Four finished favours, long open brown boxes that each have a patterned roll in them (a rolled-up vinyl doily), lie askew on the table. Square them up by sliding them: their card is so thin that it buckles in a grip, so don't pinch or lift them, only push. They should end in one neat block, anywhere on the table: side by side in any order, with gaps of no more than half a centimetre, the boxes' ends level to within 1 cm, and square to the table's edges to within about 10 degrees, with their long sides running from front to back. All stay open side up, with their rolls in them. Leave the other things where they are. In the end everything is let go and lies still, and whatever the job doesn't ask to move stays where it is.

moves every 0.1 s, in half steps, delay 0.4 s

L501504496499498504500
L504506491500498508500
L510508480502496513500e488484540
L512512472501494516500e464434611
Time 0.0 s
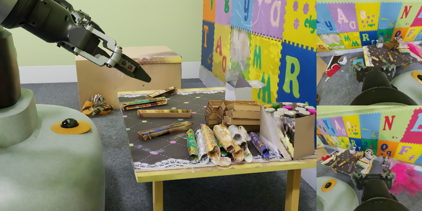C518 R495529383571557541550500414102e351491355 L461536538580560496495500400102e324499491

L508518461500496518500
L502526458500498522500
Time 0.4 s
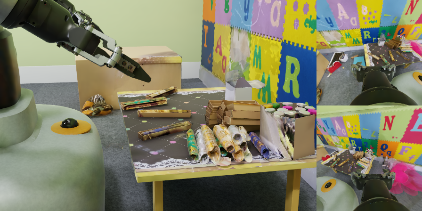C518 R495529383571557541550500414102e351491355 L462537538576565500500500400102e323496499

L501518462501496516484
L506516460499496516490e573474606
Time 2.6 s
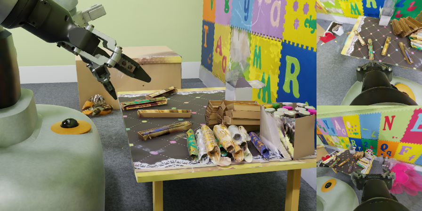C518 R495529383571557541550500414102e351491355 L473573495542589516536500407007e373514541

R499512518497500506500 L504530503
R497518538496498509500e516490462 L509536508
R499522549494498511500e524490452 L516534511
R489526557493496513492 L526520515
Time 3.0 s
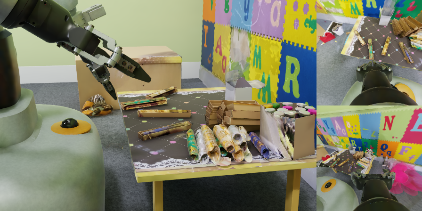C518 R495530383571558541550500413102e351491355 L473573495542589516536500407007e373514541

R489522557494496511492 L529508516e530498514
R494518554497496507485 L534502515e533496517
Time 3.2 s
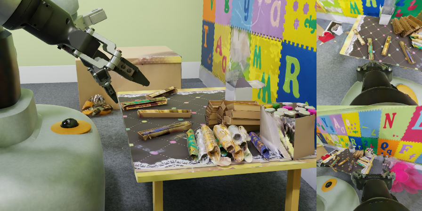C518 R495531385570560539549500413102e352491353 L474576495542589516536500407007e373514541

R483526554494494509489 L535500519
R484526550494496509484e581448396 L526500513
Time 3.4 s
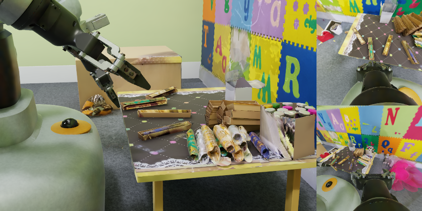C518 R495534389567564538549500413102e355490348 L475579497542590516536500407007e374514541

R481526553496494511489e593460408 L520500510
R483528554496494509483 L507488503e517490516
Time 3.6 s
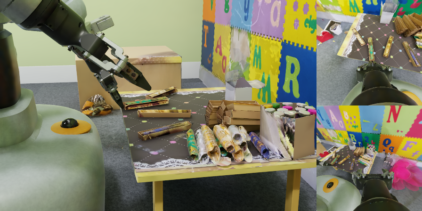C518 R495536393565567536549499413095e359488341 L478580498541590516536500407007e377514542

R489526555497496507488 L498476498e515488519
R490526561497496506481e599512462 L498454502501518496512
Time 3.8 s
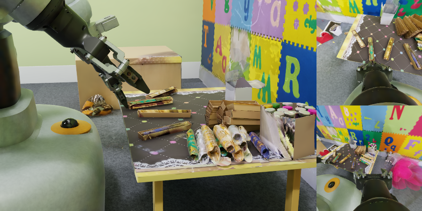C518 R494538398563569535549499413086e365483331 L481580499542590516536500407007e379513543

R492528562497496506486e601518473 L500440502502536492512
R491532566499496506479 L511452516502548490524
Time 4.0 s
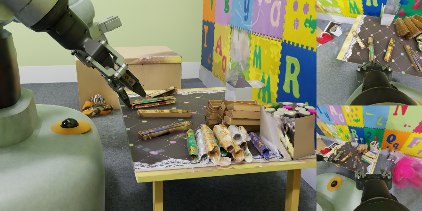C518 R493541402560572534550499413077e374480323 L482580500541590516536500407007e380513544

R495534568499496504485 L519470518502556490518e507382601
R494538570500496502478e570554520 L521484530504554491525e515376592
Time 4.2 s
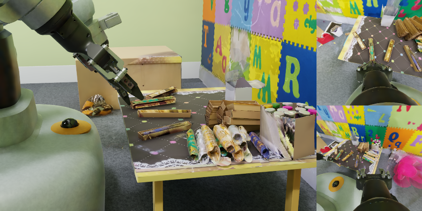C518 R492544407558574534550500413067e383481320 L482577500542590515534500406009e381511547

R494538570500496502485e562554526 L517490528503550493516
R494540570502498502477 L515498527501546494522
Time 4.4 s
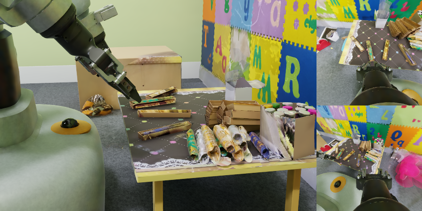C518 R491547413557576533551499414055e392484318 L482572500546588508519499402020e381504554

R496542571502498500484 L517500528501544494515
R495548568500498500482e534554543 L519504530501542494521
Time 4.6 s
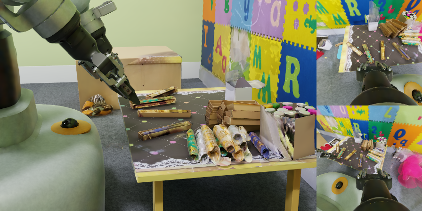C518 R491550419556576533551499414043e398489319 L484570501550586498499499400034e381493563

R493554566500498500489e541548543 L521506529499542494514e514448521
R496558554500498500494 L523506529499544494521e517460516
